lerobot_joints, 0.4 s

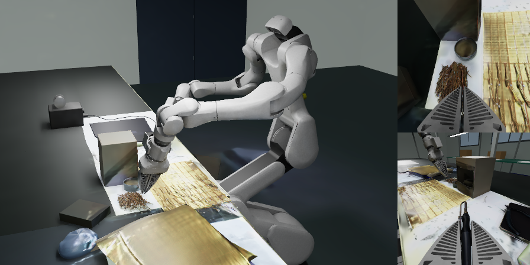R joints -99 -37 21 -115 20 -20 55, 457 -220 59, 57 68 -45, 77 -64 0, 23. L joints 3 49 71 -70 -13 18 -67, 647 216 54, 19 -39 -90, -98 -12 -16, 2. Camera 975 1683 816, -32 -88 -34, -94 35 0
{"right_j1.pos": -98.7, "right_j2.pos": -36.9, "right_j3.pos": 20.6, "right_j4.pos": -115.2, "right_j5.pos": 20.0, "right_j6.pos": -20.1, "right_j7.pos": 54.5, "right_grip.pos": 19, "left_j1.pos": 3.5, "left_j2.pos": 49.3, "left_j3.pos": 71.1, "left_j4.pos": -70.1, "left_j5.pos": -12.6, "left_j6.pos": 18.4, "left_j7.pos": -66.5, "left_grip.pos": 2}

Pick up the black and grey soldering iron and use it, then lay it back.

{"right_j1.pos": -98.7, "right_j2.pos": -36.9, "right_j3.pos": 20.6, "right_j4.pos": -115.2, "right_j5.pos": 20.1, "right_j6.pos": -20.1, "right_j7.pos": 54.5, "right_grip.pos": 0, "left_j1.pos": -4.9, "left_j2.pos": 39.2, "left_j3.pos": 79.2, "left_j4.pos": -80.9, "left_j5.pos": -2.4, "left_j6.pos": 46.2, "left_j7.pos": -68.9, "left_grip.pos": 0}
